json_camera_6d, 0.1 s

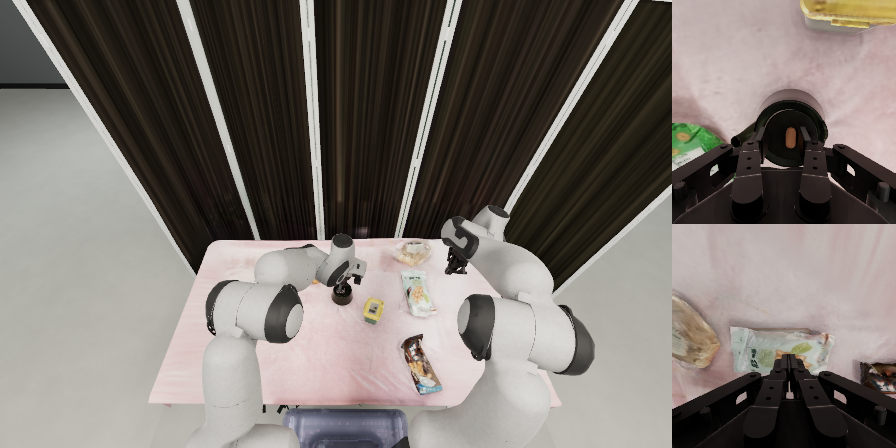R 443 182 1133, -19 68 71, 7 73 -68, 1. L 31 264 1228, 2 63 77, -26 75 -61, 31. Camera 1153, 0 -68 -73
{"right": {"position": [0.443, 0.182, 1.133], "rotation": [0.980, 0.079, 0.183, 0.067, 0.733, -0.676], "gripper": 0.001}, "left": {"position": [0.031, 0.264, 1.228], "rotation": [0.965, 0.187, -0.184, -0.261, 0.751, -0.607], "gripper": 0.031}}

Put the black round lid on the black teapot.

{"right": {"position": [0.443, 0.181, 1.133], "rotation": [0.980, 0.079, 0.183, 0.067, 0.733, -0.676], "gripper": 0.000}, "left": {"position": [0.030, 0.253, 1.215], "rotation": [0.963, 0.191, -0.191, -0.269, 0.749, -0.606], "gripper": 0.032}}
